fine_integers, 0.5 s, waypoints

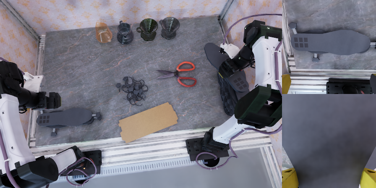R 296 -426 182, -2 -1 -100, 35 -94 0, 65. L 224 375 233, 12 3 -99, -2 -100 -4, 92. Camera -4 3 878, 33 -2 -94, -11 -99 -2
29637,-42574,18196,30862,5605,-354,6503,22440,37502,23258,-30995,302,-1925,9188

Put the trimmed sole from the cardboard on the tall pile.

26704,-49559,16864,31387,889,-609,2442,22436,37497,23256,-30995,305,-1925,9300
